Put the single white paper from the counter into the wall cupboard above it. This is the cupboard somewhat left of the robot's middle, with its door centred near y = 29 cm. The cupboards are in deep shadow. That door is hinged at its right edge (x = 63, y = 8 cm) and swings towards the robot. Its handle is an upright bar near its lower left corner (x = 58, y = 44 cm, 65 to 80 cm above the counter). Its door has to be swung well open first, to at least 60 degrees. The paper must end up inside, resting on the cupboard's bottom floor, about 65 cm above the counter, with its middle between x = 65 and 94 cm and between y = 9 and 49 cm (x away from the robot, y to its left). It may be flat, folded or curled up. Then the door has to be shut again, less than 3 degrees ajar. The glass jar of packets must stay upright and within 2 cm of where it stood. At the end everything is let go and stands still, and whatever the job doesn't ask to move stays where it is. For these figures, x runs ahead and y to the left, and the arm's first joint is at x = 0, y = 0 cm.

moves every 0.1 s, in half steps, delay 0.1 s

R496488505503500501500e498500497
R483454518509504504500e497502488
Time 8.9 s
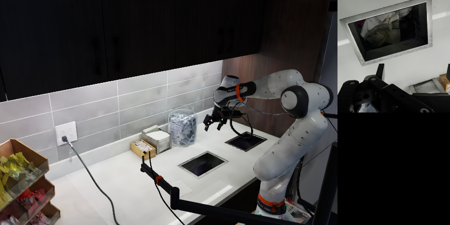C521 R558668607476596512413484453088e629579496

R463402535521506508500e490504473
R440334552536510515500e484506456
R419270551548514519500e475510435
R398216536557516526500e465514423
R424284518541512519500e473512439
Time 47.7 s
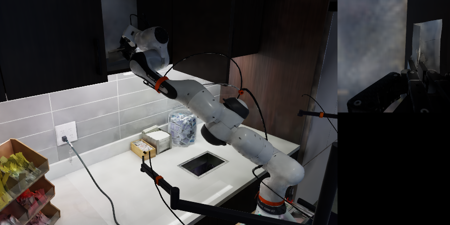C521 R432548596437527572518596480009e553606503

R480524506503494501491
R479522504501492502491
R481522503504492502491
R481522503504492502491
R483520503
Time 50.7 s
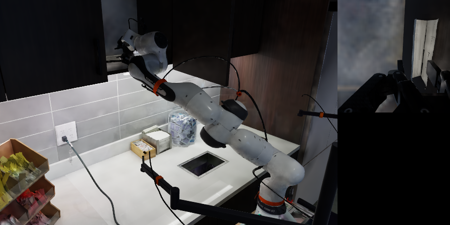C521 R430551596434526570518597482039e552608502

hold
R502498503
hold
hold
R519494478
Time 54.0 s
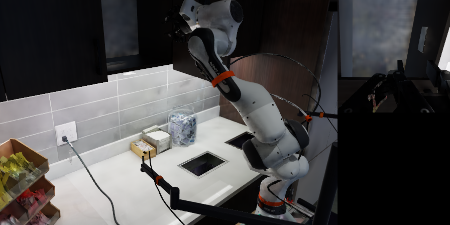C521 R496516537434518573521598495039e589606452

R764504401506480517500e652586404
R709512430504484514500e617574426
R724528434502476518500e639580436
R719544449500472519500e645584449
R720556463498470520500e647588459
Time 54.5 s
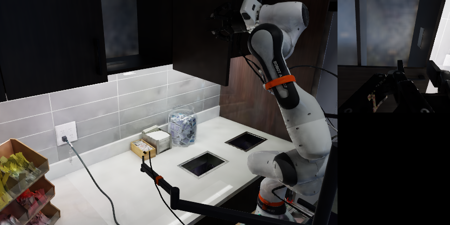C521 R541513522424510565511599499039e615617439

R690562472497468518500e638584472
R634556479498472515500e607570482
R573542485501482509500e564550488
R533528489503492505500
R515518493
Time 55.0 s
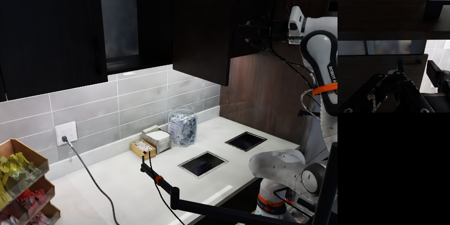C521 R565520519415505552504600497039e633625436

R511510495
R511508495
R514506496
R514504496
R512500497
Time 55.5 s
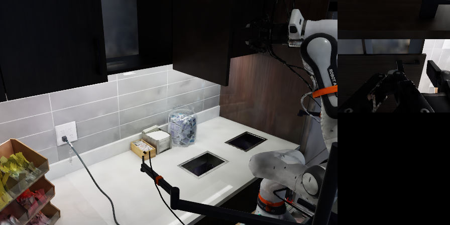C521 R565521519415505553505600498039e633627435

R508496497
R504494500
R500494500
R497494502
R497494502
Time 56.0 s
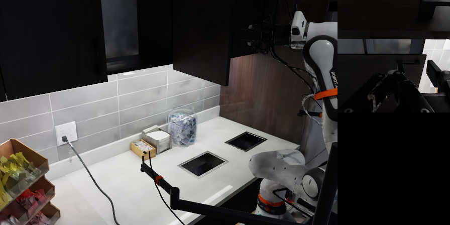C521 R567522518415503552503600499039e633628434

R497494502
R498494501
R498496501
R498496501
R498498501
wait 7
R512496526501498502461
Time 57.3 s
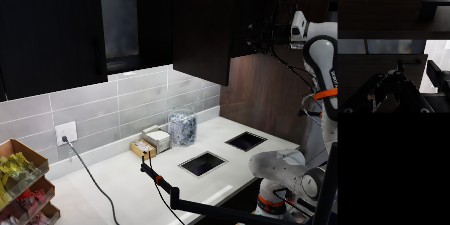C521 R567521519415503552503600499039e633628434

R526492552502496503461
R535492570502494506464
R523496585500492504474
R503500588499488503484
R490502577500488500494
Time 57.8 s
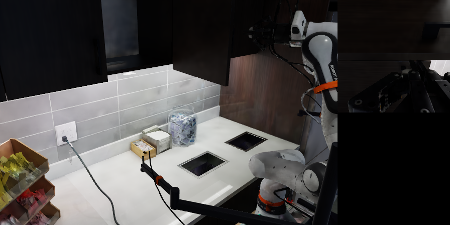C521 R570520529415500552500600500003e634624436

R466500569500488500500
R448498559500490500500
R431496555501490502500
R444498535500492500500
R442498501503494501500
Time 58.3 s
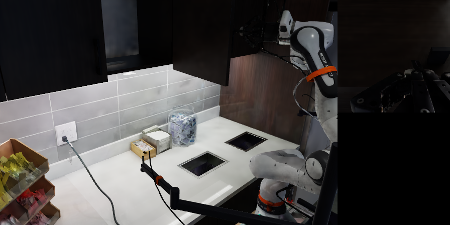C521 R563520544412500548500600500000e636616441

R439498467503496501500
R429496443504498502500
R421498434502502503500
R423500435
R423502438498504504500
